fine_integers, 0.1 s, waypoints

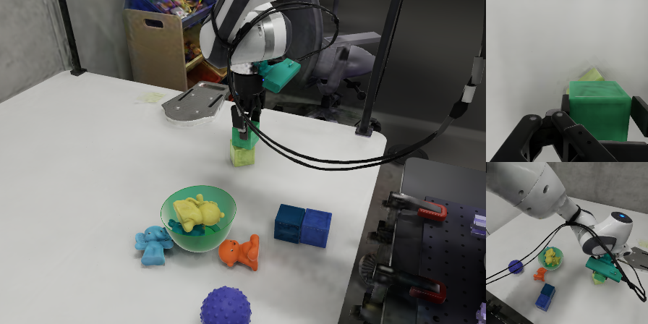R 577 -301 95, -4 2 -100, 8 100 2, 64. Camera 259 519 640, 31 -75 -59, -93 -38 0
57658,-30146,9535,-1316,-31028,-271,6438

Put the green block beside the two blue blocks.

58373,-30540,8970,-1330,-31350,-190,4268
